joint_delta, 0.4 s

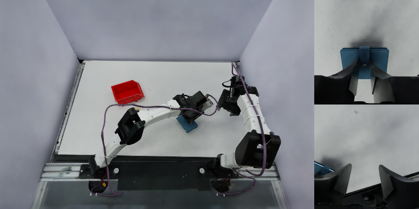R joints -8 81 69 -58 7 17, 280 -354 138, 32 -16 -93, -45 -89 0, 60. L joints -62 136 123 -48 -1 -2, 266 -177 68, 24 -41 -88, -86 -51 0, 20. Camera -164 9 946, 51 0 -86, 0 -100 0

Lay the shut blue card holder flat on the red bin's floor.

R500500500500500500501 L552427468455494490489
